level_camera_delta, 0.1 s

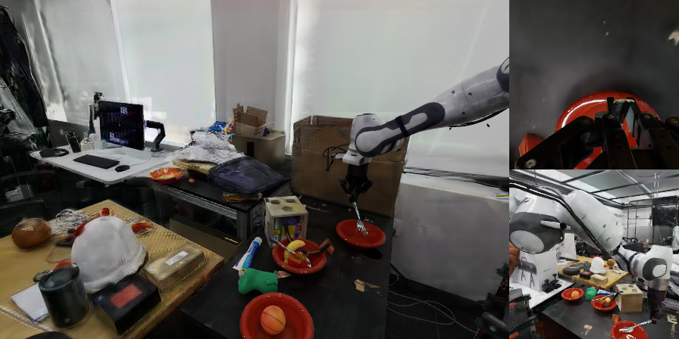R 410 469 911, 0 100 0, 100 0 0, 15. Camera 604, 0 35 94, 100 -1 0

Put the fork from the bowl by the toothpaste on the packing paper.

R503494498500500500485
